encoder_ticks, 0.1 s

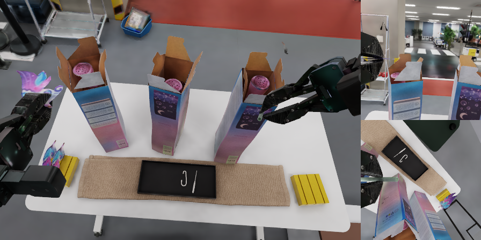R joints 16 -121 -30 -98 -53 -23 72, 430 -206 505, 9 55 -83, 72 54 43, 7. L joints -94 98 -70 -165 18 60 -18, 453 259 504, 95 -15 -26, -27 -4 -96, 1. Camera 156 2 937, 50 -5 -86, -1 -100 5
2229,666,1704,932,1449,1791,2869,7,980,3161,1256,166,2253,2732,1847,1

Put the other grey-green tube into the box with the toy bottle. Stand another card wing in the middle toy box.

2227,669,1694,994,1352,1833,2905,0,850,2918,1415,267,2687,2961,2004,0
